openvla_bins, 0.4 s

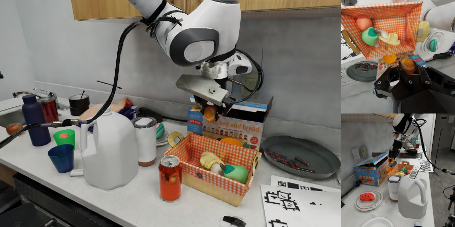R 132 3 656, 7 70 71, -77 -42 49, 46. Camera 448, -1 -93 -38

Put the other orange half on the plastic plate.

99 109 140 133 147 122 18
